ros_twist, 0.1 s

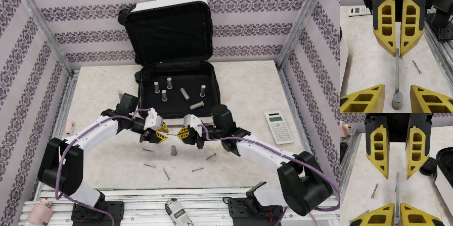R 235 -28 172, 13 93 -35, 99 -15 -1, 3. L 243 31 169, -15 -89 -44, -99 15 3, 23. Camera -174 -15 977, 54 3 -84, -2 -100 -4

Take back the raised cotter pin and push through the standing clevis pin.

right_twist: {linear: {x: 0.000, y: 0.000, z: 0.000}, angular: {x: 0.00, y: 0.00, z: 0.00}}
right_gripper: {position: 0.000}
left_twist: {linear: {x: 0.000, y: 0.000, z: 0.000}, angular: {x: 0.00, y: 0.00, z: 0.00}}
left_gripper: {position: 0.022}
